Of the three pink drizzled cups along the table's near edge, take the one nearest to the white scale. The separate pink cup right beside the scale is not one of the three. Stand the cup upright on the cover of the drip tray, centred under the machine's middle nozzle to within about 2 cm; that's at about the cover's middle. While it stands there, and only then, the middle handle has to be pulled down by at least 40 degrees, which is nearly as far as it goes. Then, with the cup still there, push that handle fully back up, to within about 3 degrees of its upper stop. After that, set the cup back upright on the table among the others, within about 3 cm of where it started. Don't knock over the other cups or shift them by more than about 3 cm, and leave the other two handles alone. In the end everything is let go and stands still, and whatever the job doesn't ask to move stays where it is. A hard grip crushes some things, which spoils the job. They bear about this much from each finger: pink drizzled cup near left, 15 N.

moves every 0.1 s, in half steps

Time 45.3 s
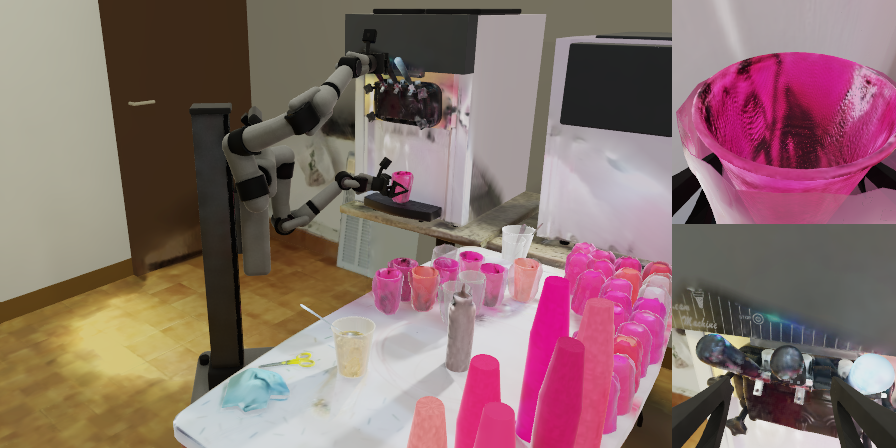C520 R536544785543500590590500457061e472574674 L566669819596518521521500402081e447694787

R513502530500494500488
R512502532500496500488
R510500531500498500492
R509500529
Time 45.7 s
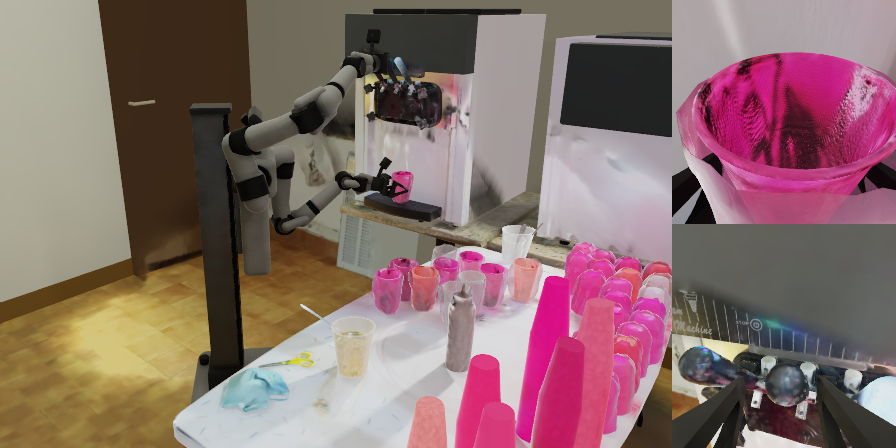C520 R539544791541500591591500459046e475574679 L566669819596518521521500402081e447694787

R507500525
R504500519
R502498514
R499496508500498500494
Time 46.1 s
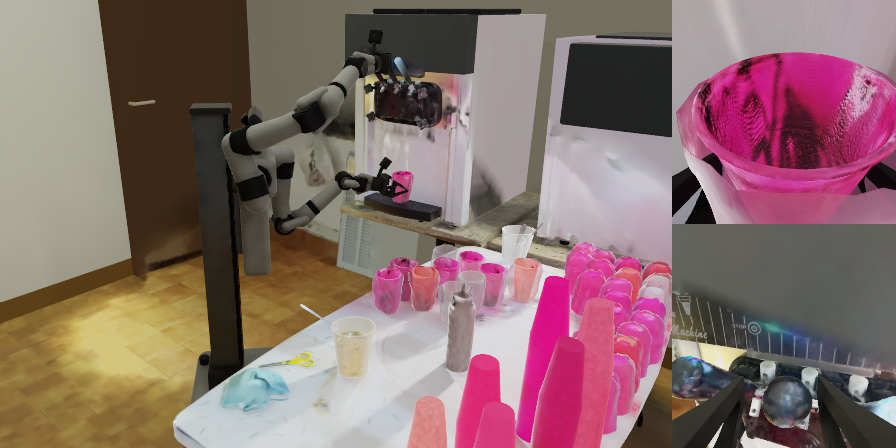C520 R541545794541500591591500459045e477575683 L566669819596518521521500402081e447694787

R498496502500498500494
R496496500500498498488
R498496500500500498488
R496496502500498500488
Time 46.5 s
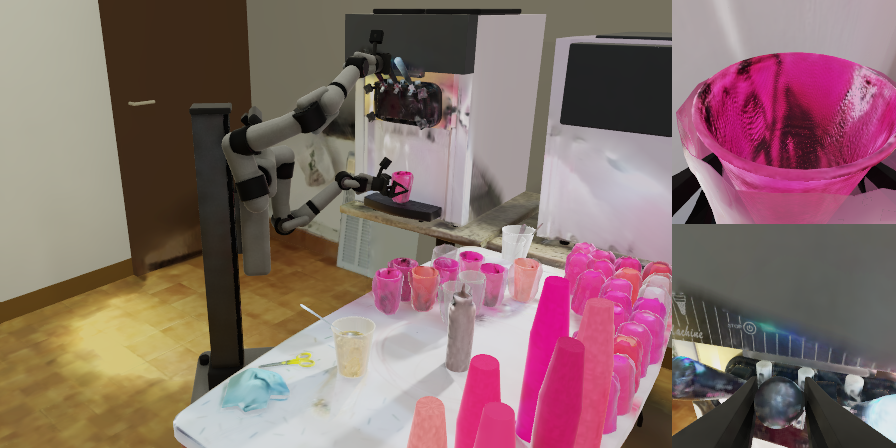C520 R541545793542500591591500458029e477575683 L566669819596518521521500402081e447694787

R494496503502498500488
R491496505500498498488
R494496503500498500494
R494496503500498500494
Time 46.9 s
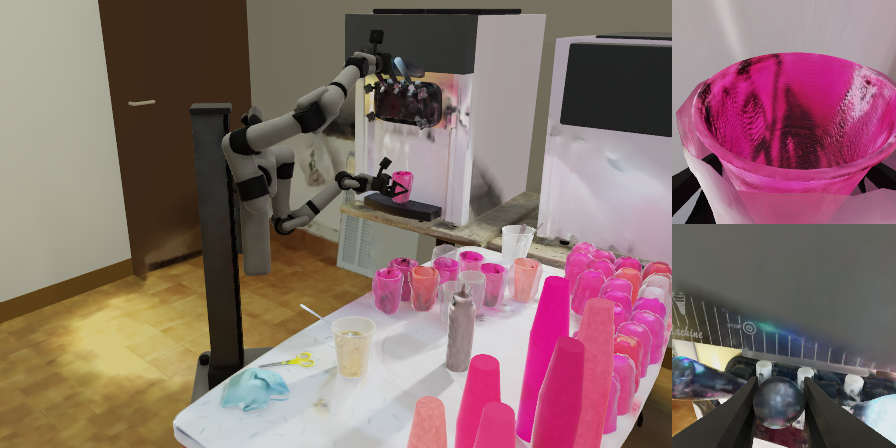C520 R542545793542500591591500458029e477575682 L566669819596518521521500402081e447694787

R488504497509498493494
R483510490516498486504
R481516488518498484500
R483518488518498484500
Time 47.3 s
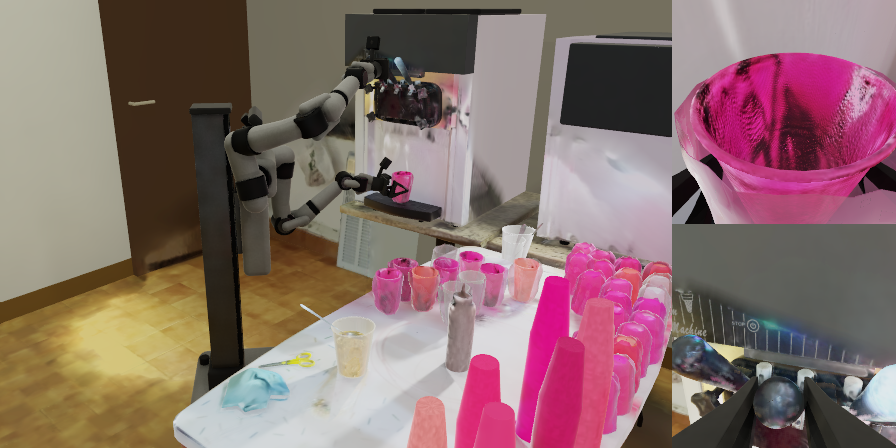C520 R540548791542488590591496458029e478578677 L566669819596518521521500402081e447694787

R483520488518498484500e499514470
R483522488518498484500e499512476
R483522490518498484500
R483524490518500484500
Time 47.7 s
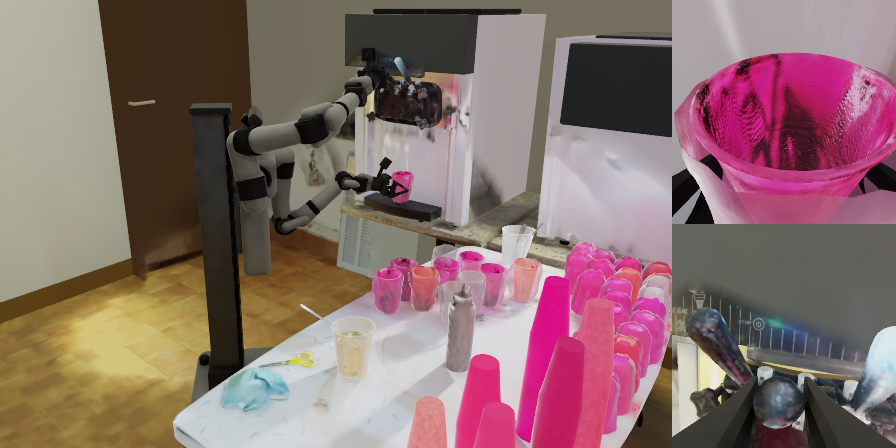C520 R537552788539472588590492457029e479582672 L567669819596518521521500402081e447694787

R485526492518500484500
R485526492516498484500
R485528492516498484500
R485528494518498484500e509514505
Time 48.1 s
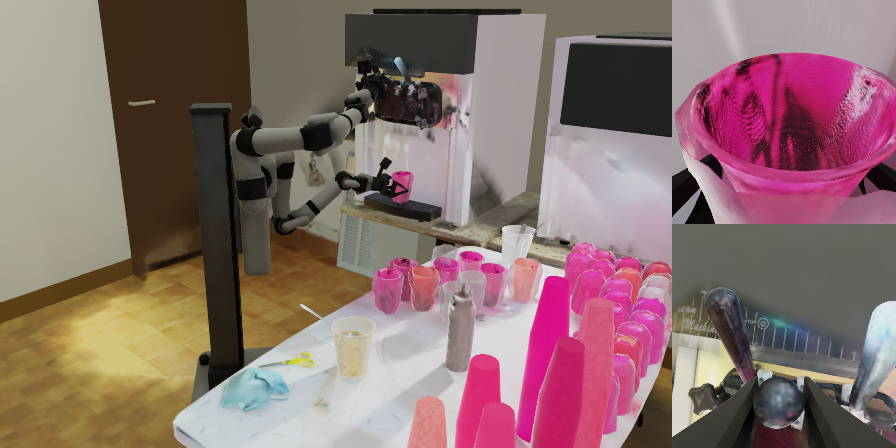C520 R536557786535457583589486456029e482587671 L566669819596518521521500402081e447694787

R486528496518498484500e511514511
R486526496518498484500
R488530499518498484500
R488530499518498484500
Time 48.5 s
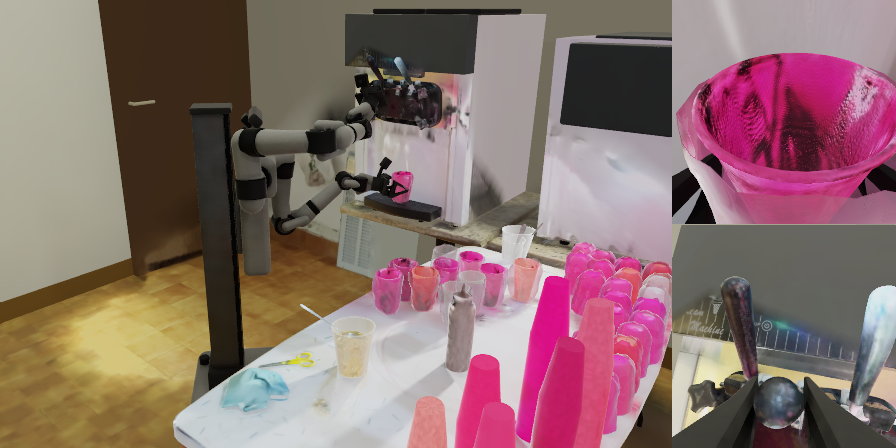C520 R535562785530443577587482453029e486591673 L566669819596518521521500402081e447694787

R490530501516498484500
R490526503514498487500e513512526
R492522503511498489500e509506523
R492514503505498493500
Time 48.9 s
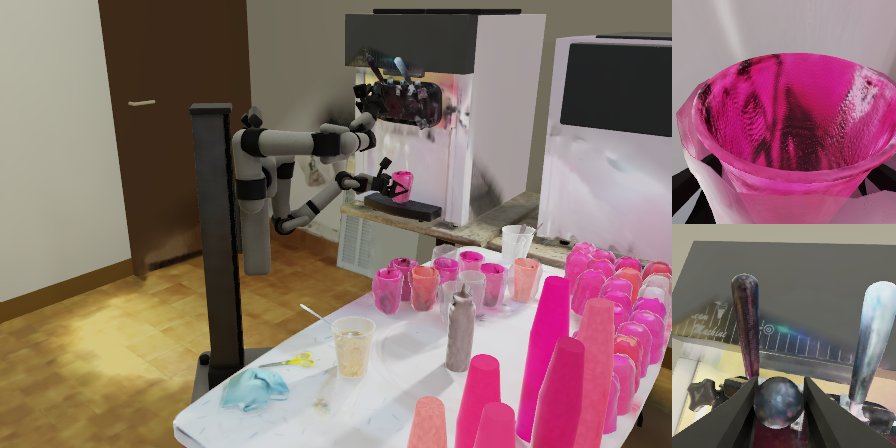C520 R534565784525434571585480452029e489594678 L566669819596518521521500402081e447694787

R491514505503498494500
R491516505505498495500
R491518505505498493500
R491518505505498493500
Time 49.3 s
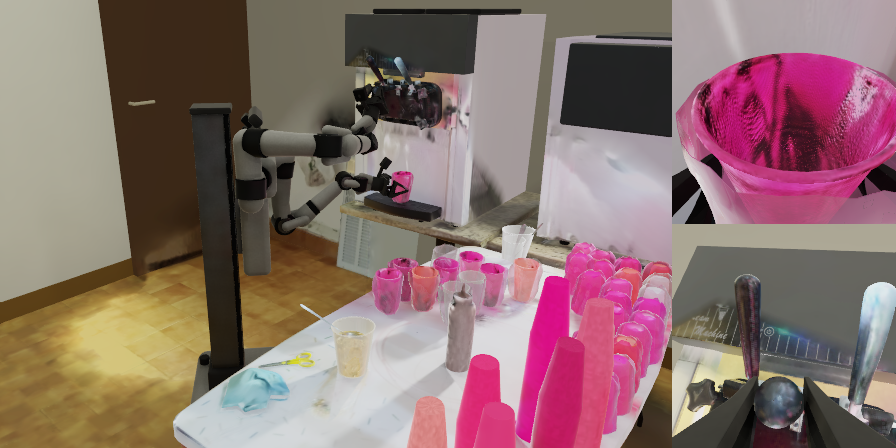C520 R534566784523430568584479450029e490596679 L567669819596518521521500402081e447694787

R491520505505498493500
R491518505505498494500
R491516505
R493520505e506508501 Le498498500
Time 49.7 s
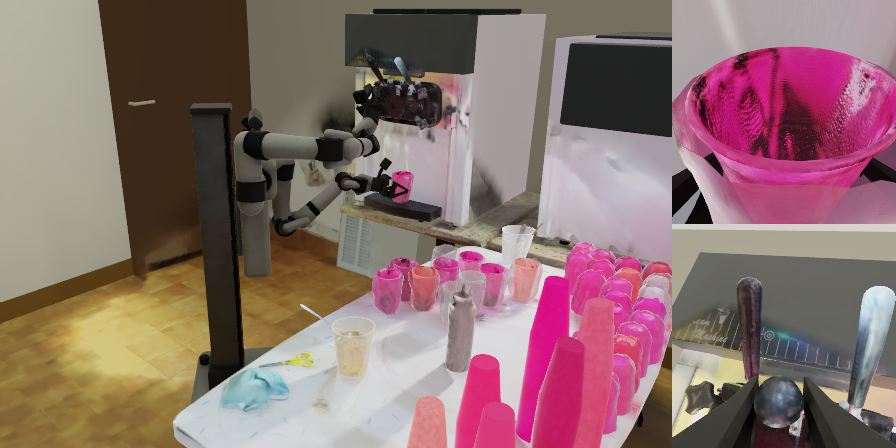C520 R534566784521427566584478450028e491599681 L566670818596518521521500402081e447696787

R491518505e506498501 Le494488497
R491518505e506494501 L502494502e494484497
R491518505e506490501 L500496500e490482497
R491516505e504488500 Le488480497
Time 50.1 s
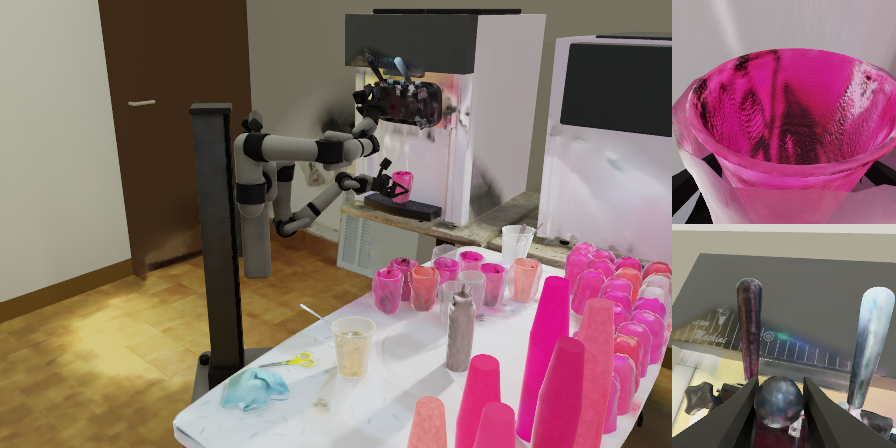C520 R534566784521427565583478449028e491600681 L567669818596518521521500402081e448697788

R491516507e504486500 Le488480497
R491516505e504486500 Le489480495
R491516505e504486500 Le488480497
R493516505e506488501 Le488480497
R493518505e506488501 Le488480497
R491516505e504486500 Le489480495
R491514505e504486500 Le489480495
R493504507489498505500
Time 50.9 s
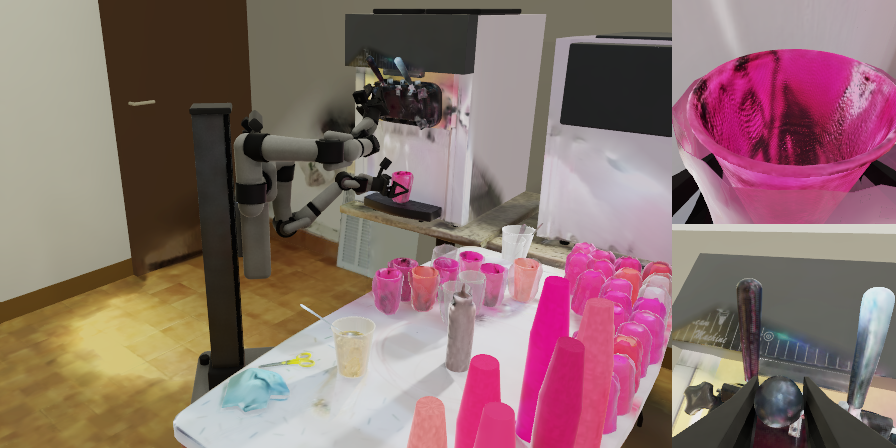C520 R534566784521428566584478450028e490599680 L566669818596518521521500402081e448697788

R495494507482498512500
R495484507480498516500
R495478507480498514500
R497478508480498514500
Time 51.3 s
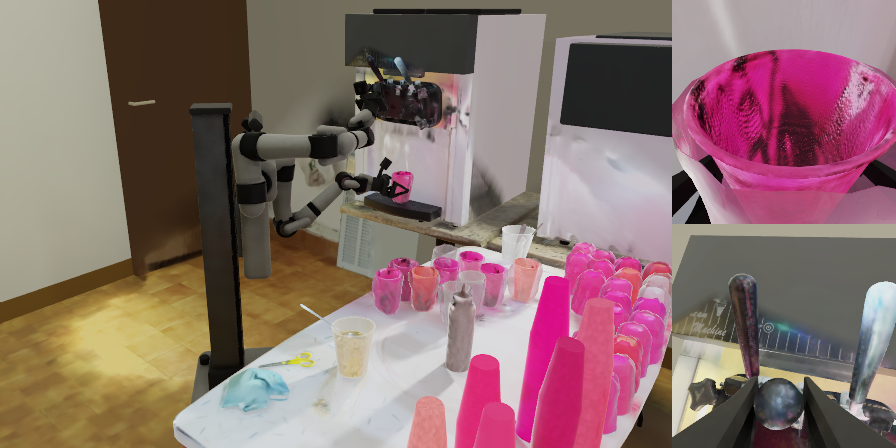C520 R534563785527439574586481453029e486594675 L567669818596518521521500402081e448697788

R499476508480498514500
R499476510482498514500e465460490
R501476510482500514500e462458496
R501474510480500514500
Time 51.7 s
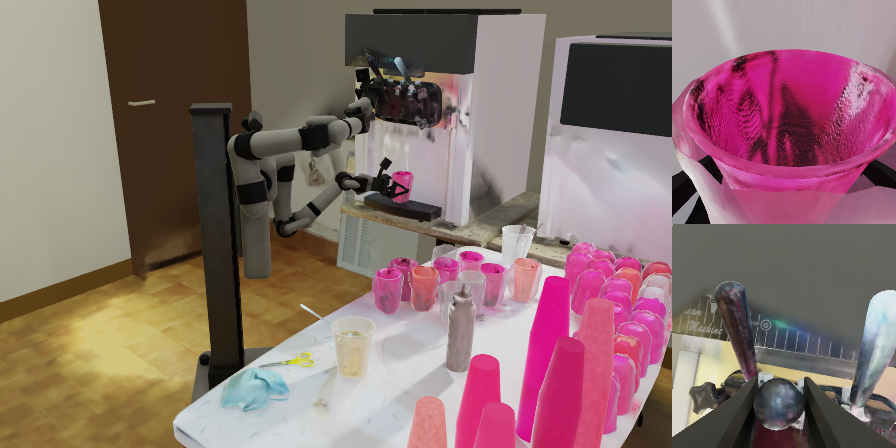C520 R535558786533452581588485455029e480587673 L567669818596518521521500402081e448697788

R503474512480500514500
R503476512482500514500
R505476513482500514500
R505476513482498514500
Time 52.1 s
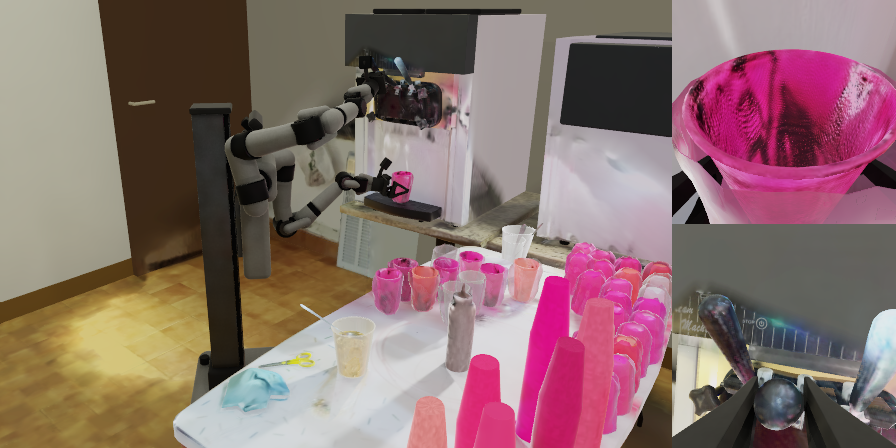C520 R537553787538466586589489457029e476582673 L567669818596518521521500402081e448697788

R504476515482498514500
R506476515482500516500
R506476515484500516500
R506478515486500515500
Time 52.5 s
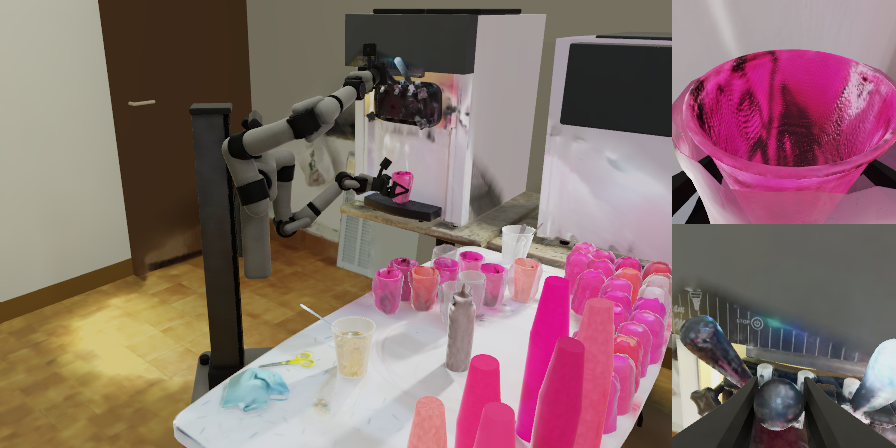C520 R538549790541482590590494458029e473578676 L567669818596518521521500402081e448697788

R506480515486498513500
R504482515489498511500
R502484514491498511500
R503486512491500509500
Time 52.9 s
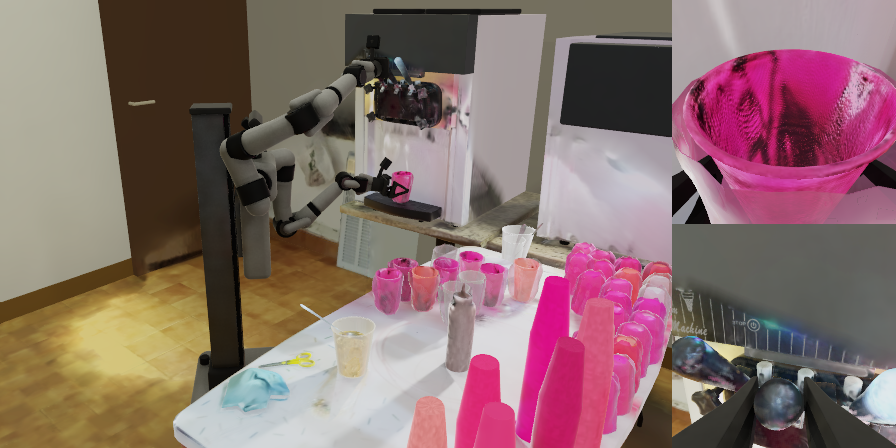C520 R540547792541493591591497458029e472575681 L567669818596518521521500402081e448697788

R503488512493498509500
R501490510495498507500
R501490510495498506500
R501492510495500506500
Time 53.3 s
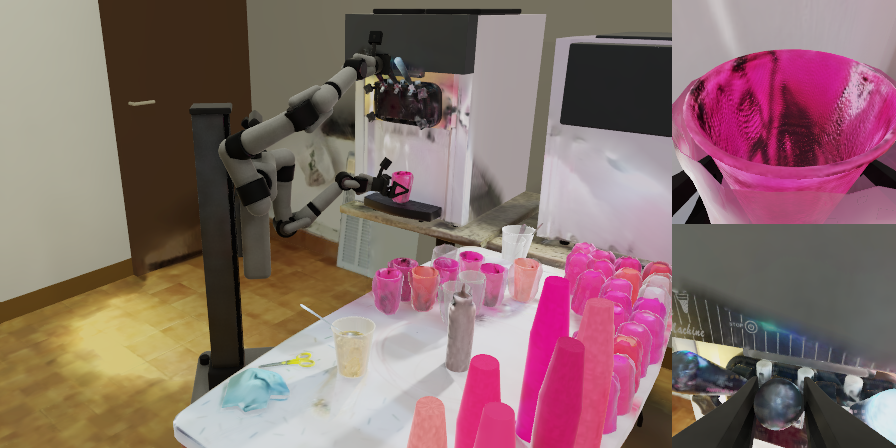C520 R541545793542499591591499458029e471574684 L567669818596518521521500402081e448697788

R501492510497500506500
R501492508497500506500
R499492508495498506500
R501492508497498506500
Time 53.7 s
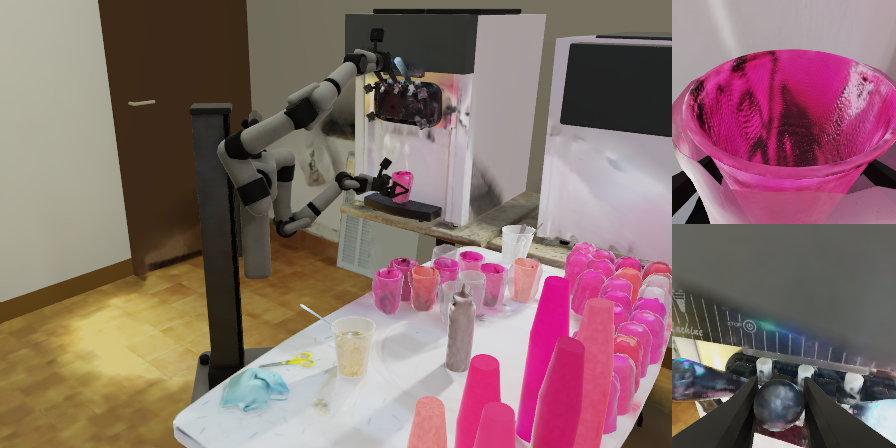C520 R542545793541505591591500459029e470573687 L567669818596518521521500402081e448697788

R501492510500498504500
R501492508
R501492506
R501492506504500500517
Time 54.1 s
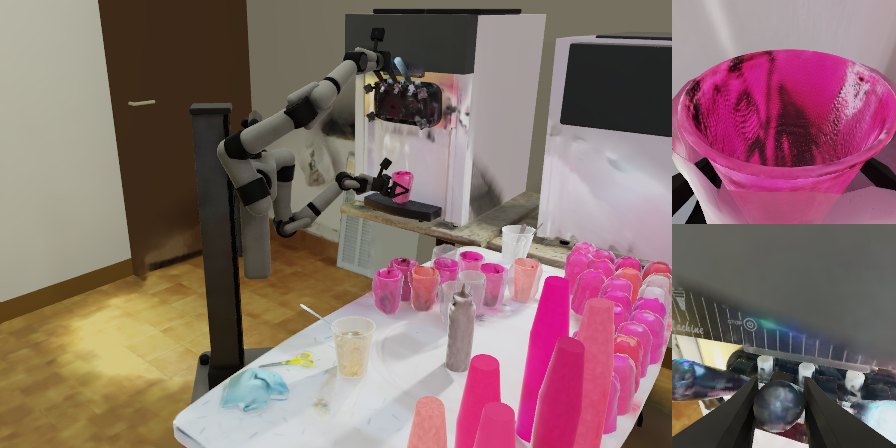C520 R541544794541506591591501459031e470572689 L567669818596518521521500402081e448697787

R501492506504500500517
R502496502502502502512
R509498493
R507498493
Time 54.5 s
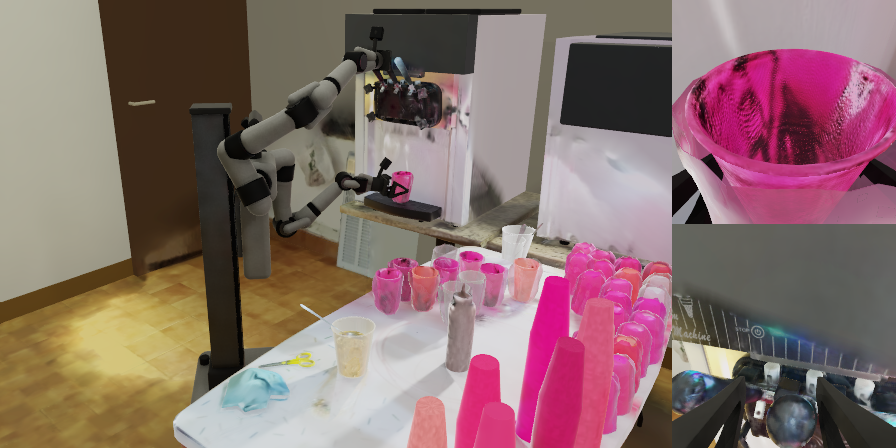C520 R541544796540505592592502460045e471572690 L566669818596518521521500402081e448697787

R505498494
R502498496
R499498488
R494498479
R489500471
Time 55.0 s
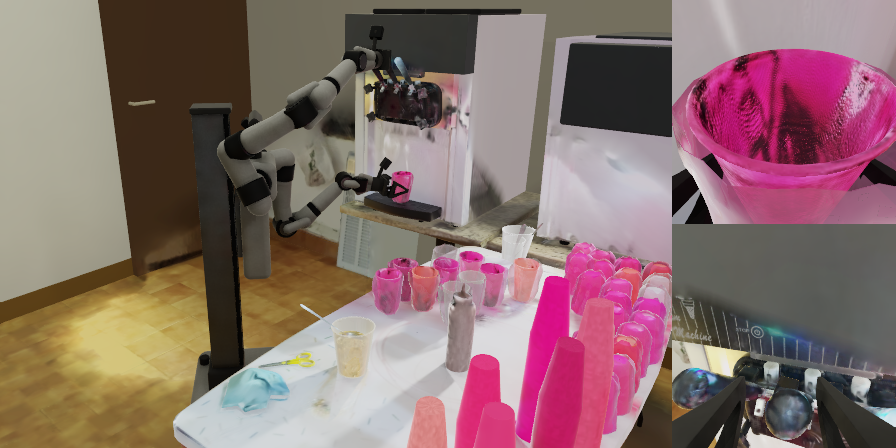C520 R540543793540504592592502460045e470572688 L566669818596518521521500402081e448697787

R488500466
R493502477
R494502479
R492504483e503508478
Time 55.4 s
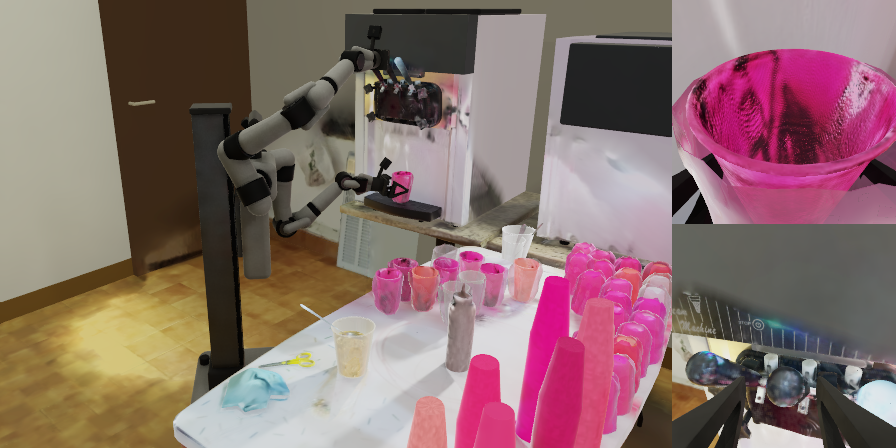C520 R538542788540504592592502460045e468572683 L566669818596518521521500402081e448697787

R492502483e505508478
R498504484
R504510484
R501510488
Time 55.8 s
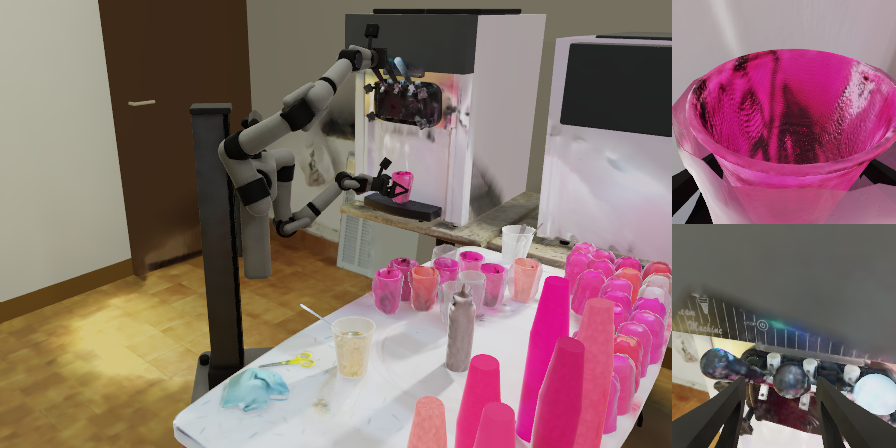C520 R536541786540504592592501460045e468572680 L566669818596518521521500402081e448697787

R499508490
R499508490
R499508490
R499508492
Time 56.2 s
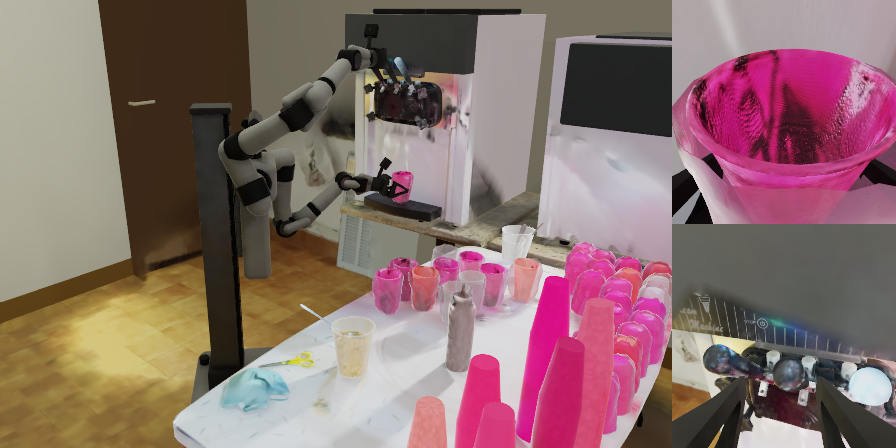C520 R535541784540503591592501460045e468572678 L566669818596518521521500402082e448697787

R500510496e509508493
R500510498e509508495
R504510498
R504508498
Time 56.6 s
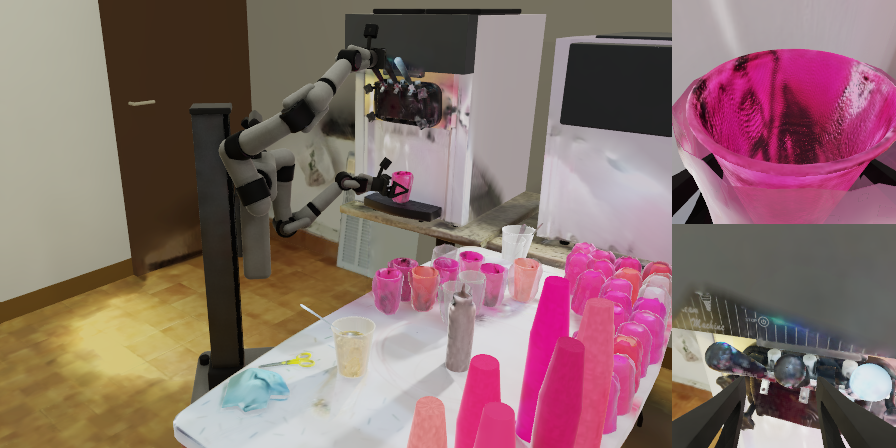C520 R535541784540504592592502460045e468573677 L566669818596518521521500402082e448697787

R502508500
R502508500
R502506500
R502504498
hold
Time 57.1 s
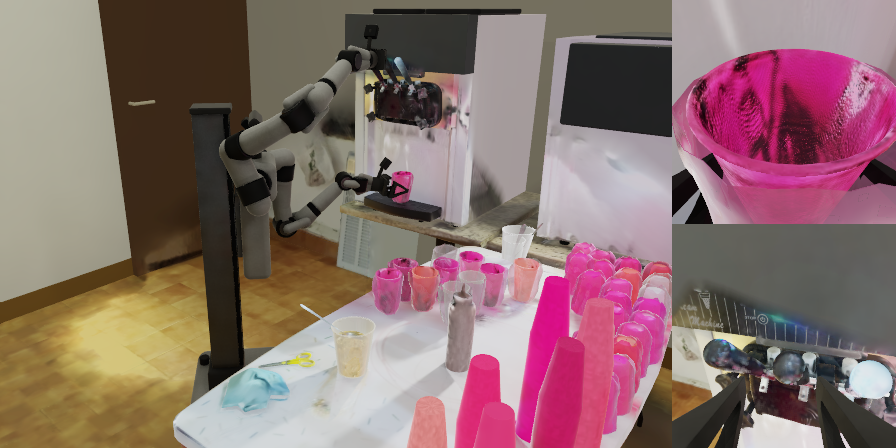C520 R535542783540504592592502460045e468573677 L566669818596518521521500402082e448697788

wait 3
L503500508
L508500515
L507498513500500500495
L504492500500500498495
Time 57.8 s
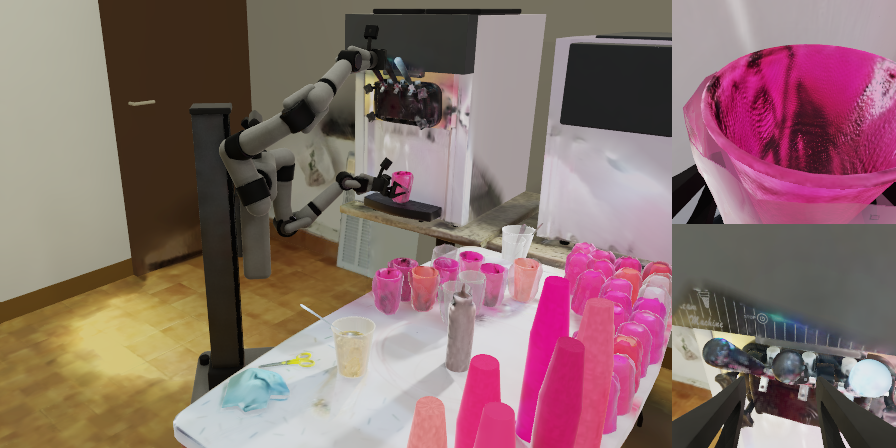C520 R535542783540504591592502460045e468573677 L567670820596519522522500402078e449696788

L502494498500500498495
L502496500500500498495
L502496500500500498495
L500496500500500500495
